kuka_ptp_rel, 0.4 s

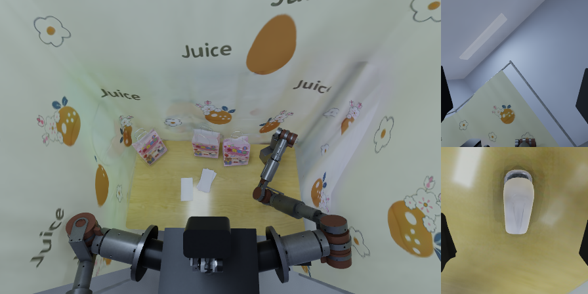R joints -59 111 126 -98 -42 116 -58, 457 -328 78, -12 -7 -99, 47 -88 1, 72. L joints 28 -112 26 -70 11 136 -18, -477 389 795, -1 -88 48, -73 -32 -60, 72. Camera 1 -24 1309, 40 0 -92, 1 -100 1

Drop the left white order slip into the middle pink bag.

L: PTP_REL {A1 -1.65, A2 -0.18, A3 21.83, A4 -12.30, A5 -22.53, A6 0.27, A7 -6.58}
L: GRIP(71.9)
